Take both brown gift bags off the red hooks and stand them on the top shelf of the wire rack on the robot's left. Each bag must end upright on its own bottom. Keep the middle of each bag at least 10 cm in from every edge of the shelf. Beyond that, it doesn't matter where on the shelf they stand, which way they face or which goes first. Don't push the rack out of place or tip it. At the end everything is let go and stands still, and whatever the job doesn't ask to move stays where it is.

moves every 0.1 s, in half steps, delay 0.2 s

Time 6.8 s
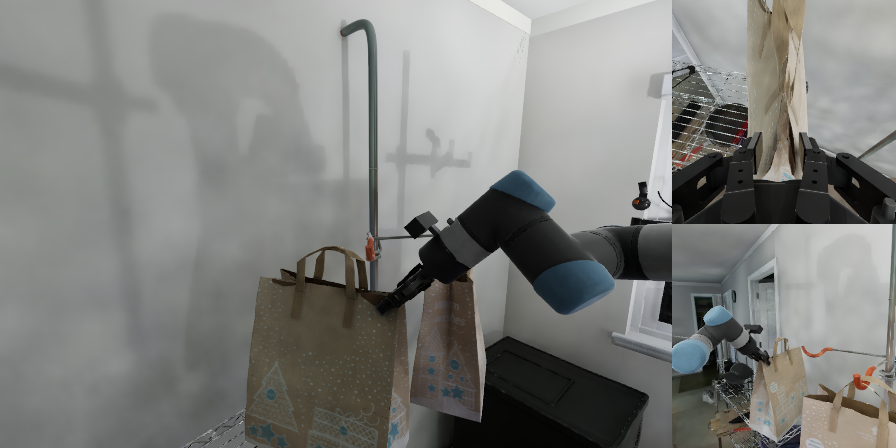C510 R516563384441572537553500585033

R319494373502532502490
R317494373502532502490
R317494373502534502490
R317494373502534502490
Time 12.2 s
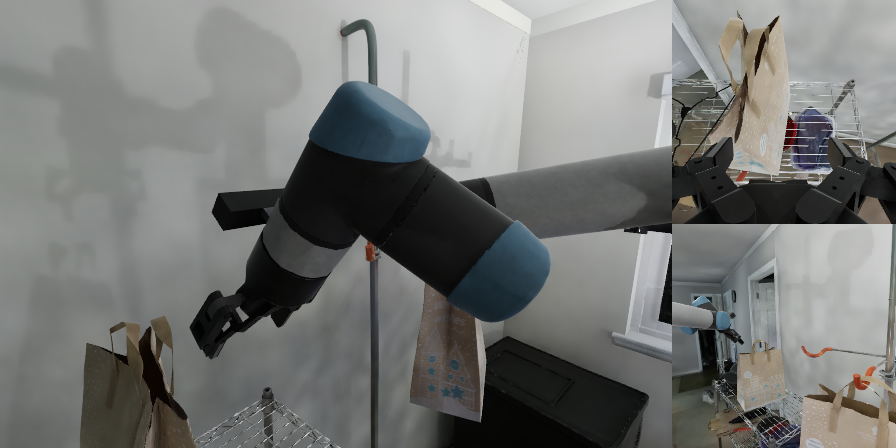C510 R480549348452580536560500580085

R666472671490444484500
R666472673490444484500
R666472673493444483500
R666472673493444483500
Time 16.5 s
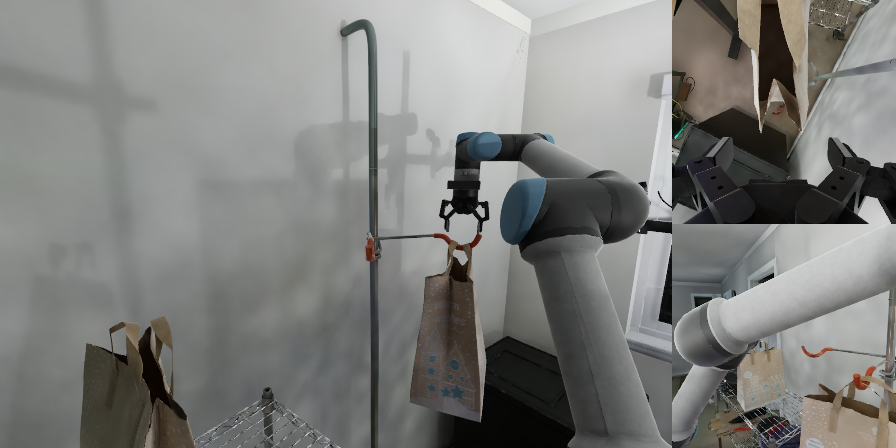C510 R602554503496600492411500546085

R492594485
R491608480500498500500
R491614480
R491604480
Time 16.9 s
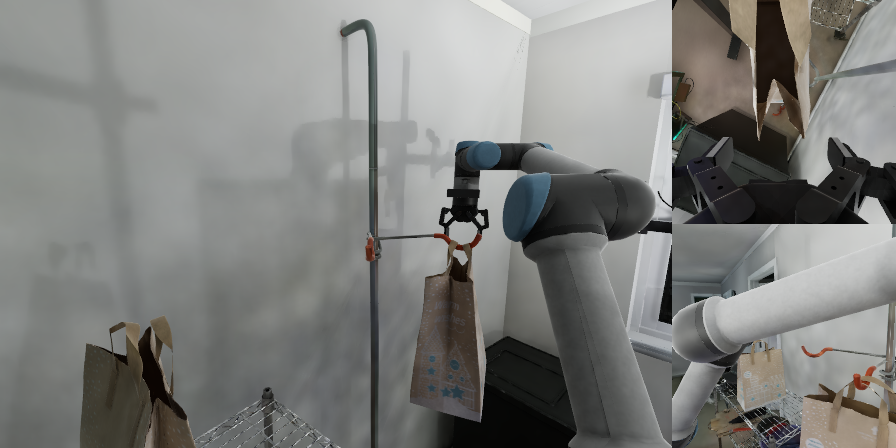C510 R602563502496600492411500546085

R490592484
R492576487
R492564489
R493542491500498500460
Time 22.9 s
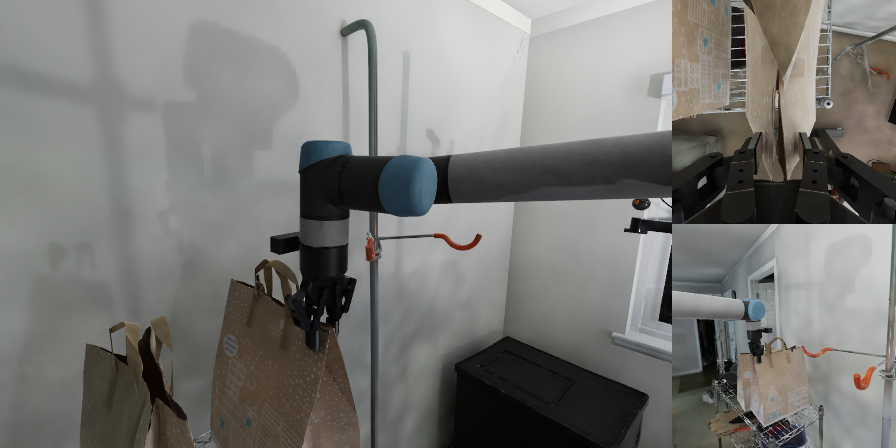C510 R493572372497600502571500570032

R493518505
R497514504
R500512502
R500508502
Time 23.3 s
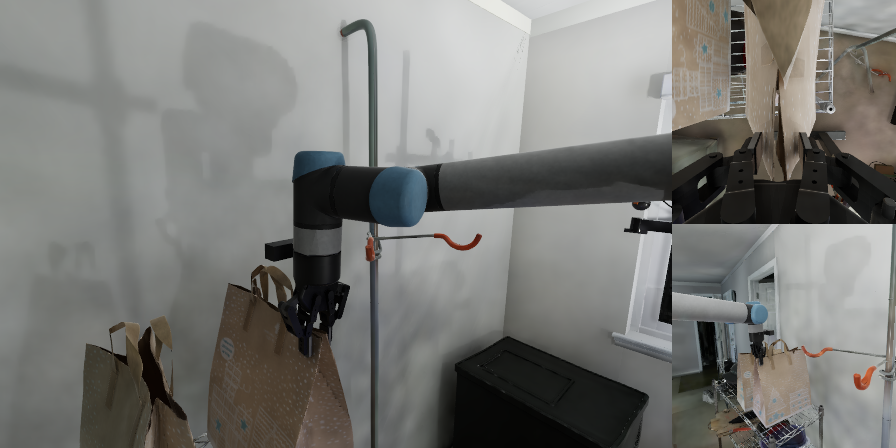C510 R492574373497600502571500570032

R502504500
hold
hold
hold
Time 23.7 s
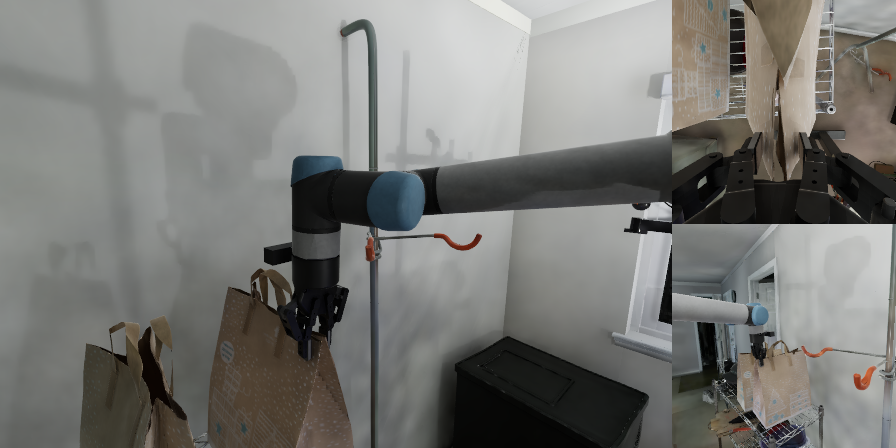C510 R492575373498600502571500570032

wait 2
R496506497
R493516495498498498490
R491522495
R489526494
R491520495498498498540
R492514497498498500540
R496508497500498500540
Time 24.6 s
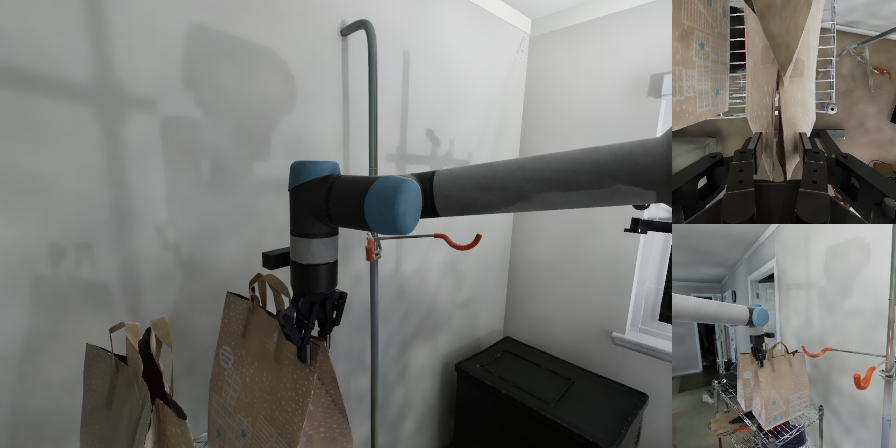C510 R491577372499600501571500571032

R496506497500500500540
R496504497500500500540
R498504498500500500535
R498502498500500500521
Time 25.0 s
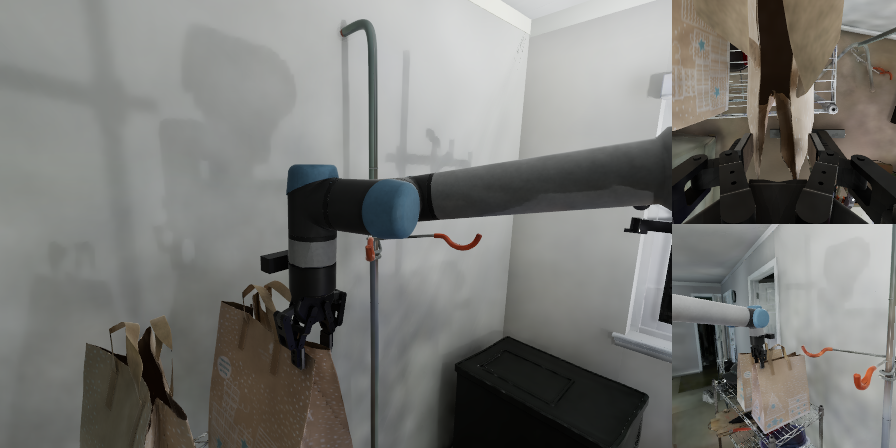C510 R491578372499600501570500571064

R498502500500500500512
R498502500500500500511
hold
hold
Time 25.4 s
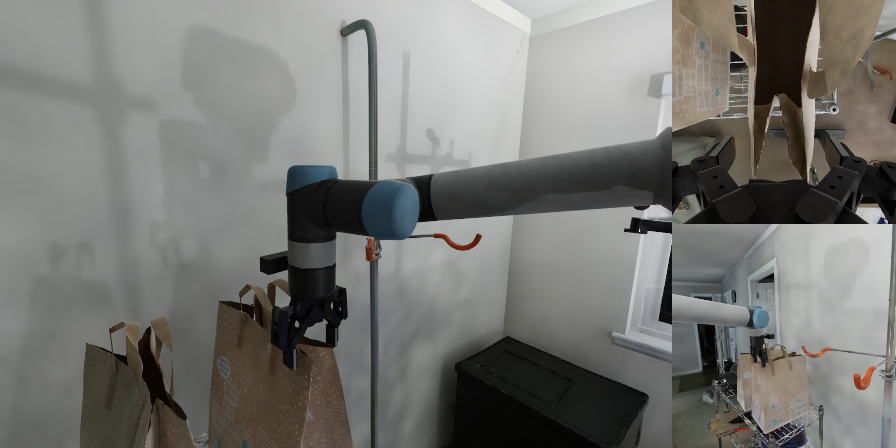C510 R491578372499600501570500571085

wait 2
R505482497
R507464495
R514436488
R517412484
R529396472
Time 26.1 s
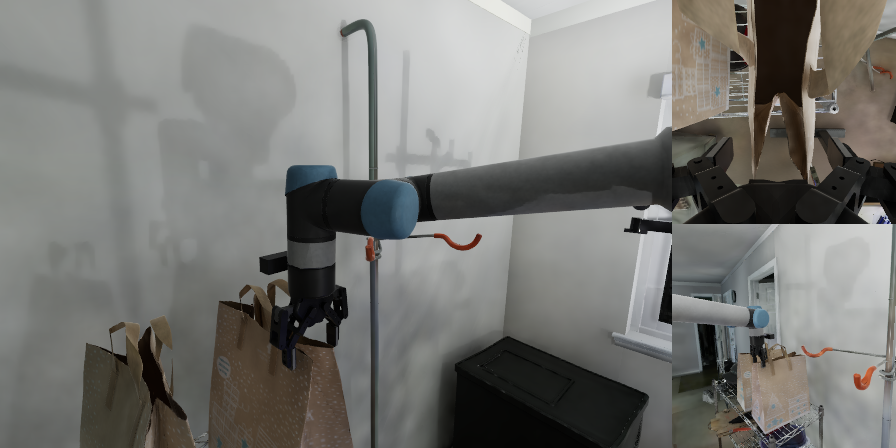C510 R491576371499600501570500571085

R540386462
R555390446
R567394433
R569408432
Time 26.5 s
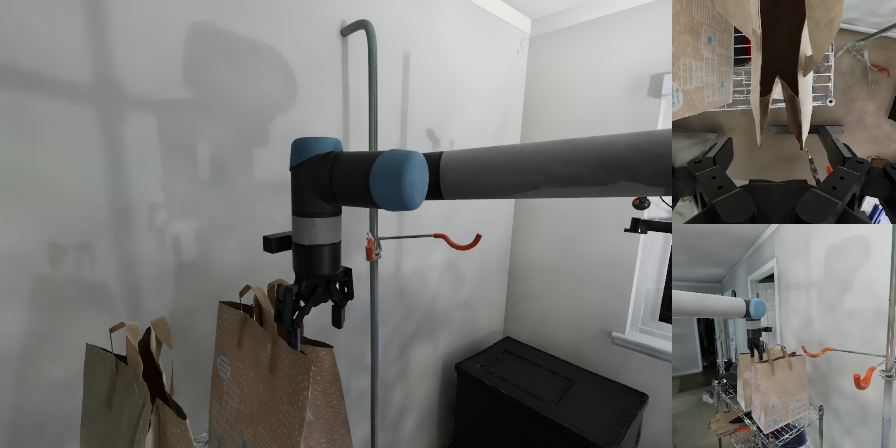C510 R495566368500600501570500571085

R569418432
R559434444
R549448455
R535464469
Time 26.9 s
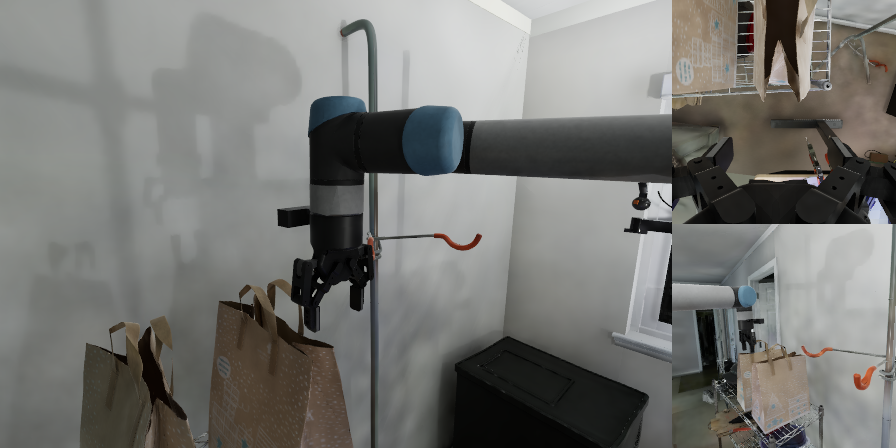C510 R503555360499600501570500571085

R521478479
R514486488
R507492493
R507494497
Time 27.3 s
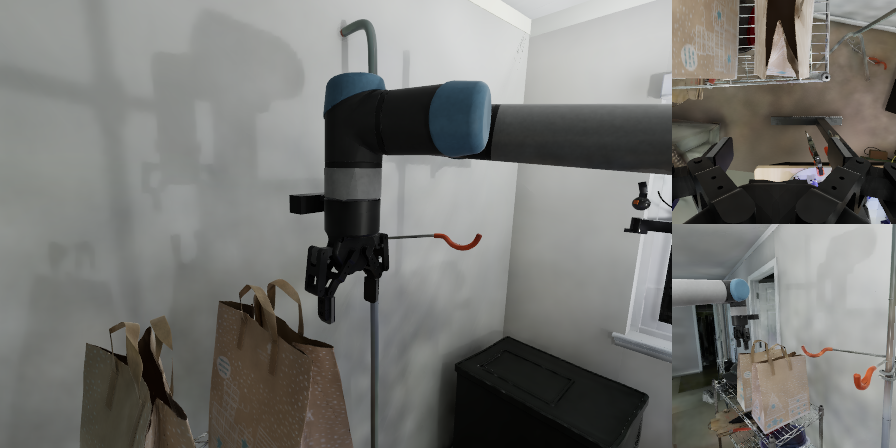C510 R506552357499600501570500571085

R505496497
R504496499
hold
hold
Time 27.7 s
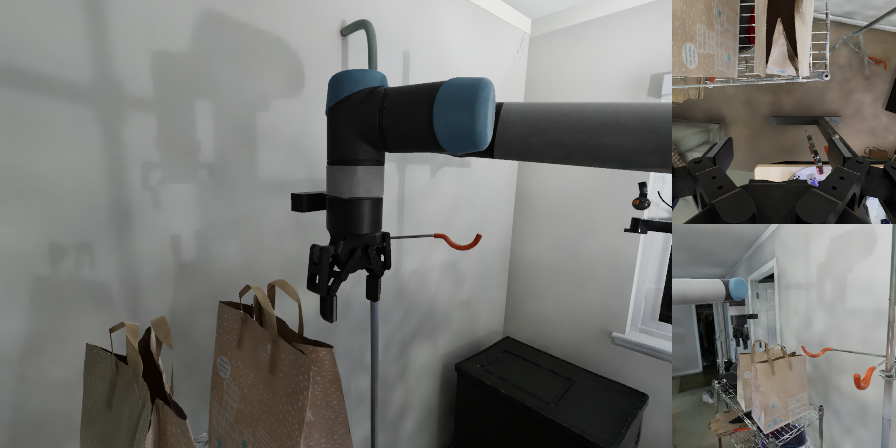C510 R507551356499600501570500571085

hold
hold
hold
hold
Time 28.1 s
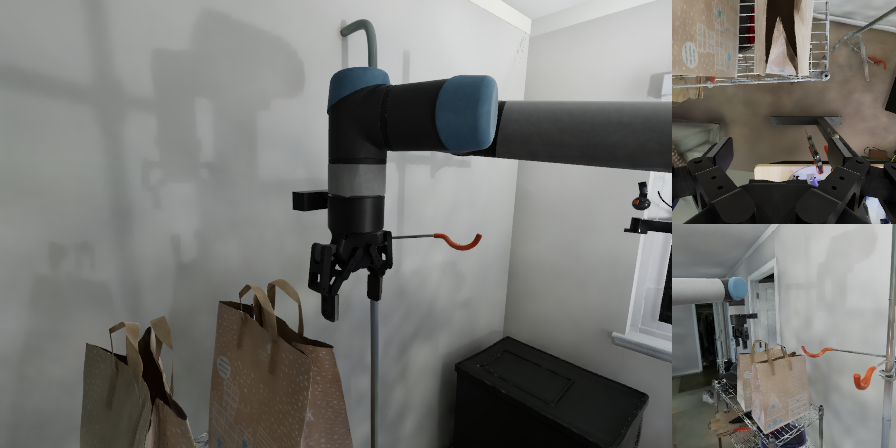C510 R507551356499600501570500571085

hold
hold
hold
hold
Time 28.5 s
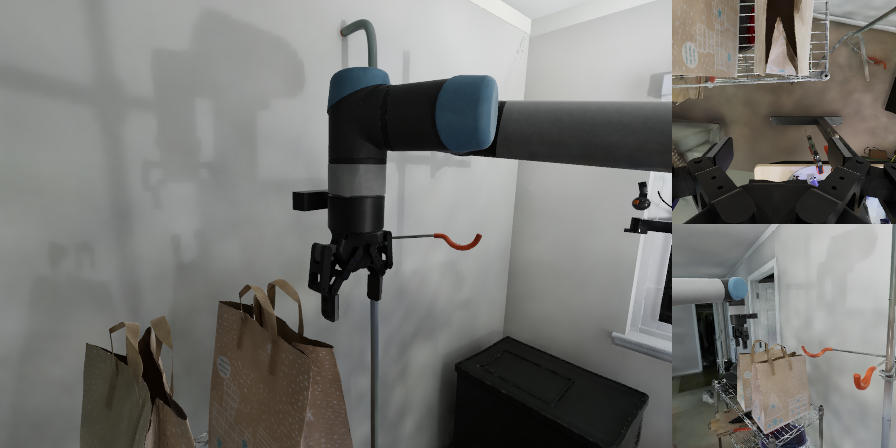C510 R507551356499600501570500571085

hold
hold
hold
hold
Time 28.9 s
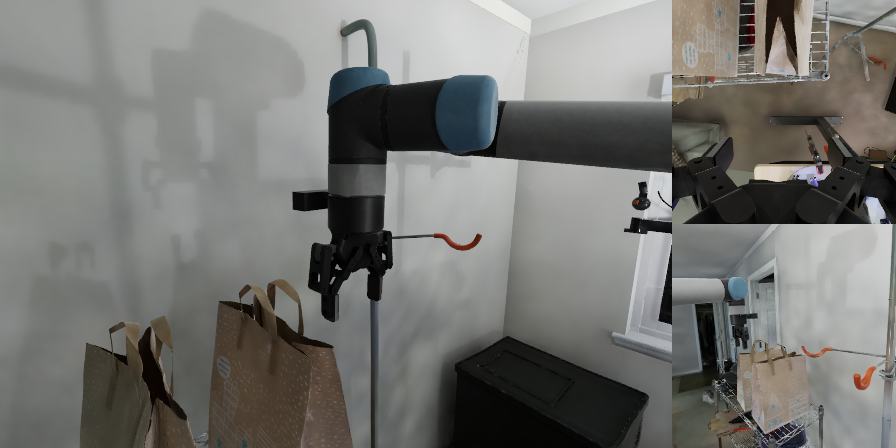C510 R507551356499600501570500571085

hold
hold
hold
hold
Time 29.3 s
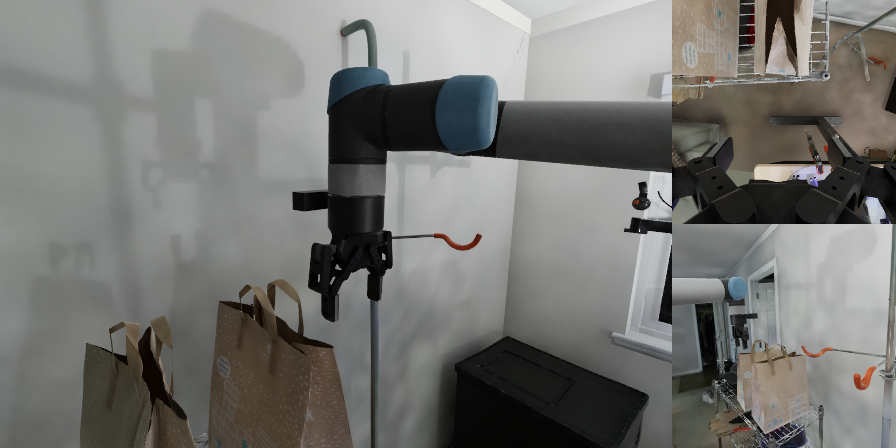C510 R507551356499600501570500571085

done
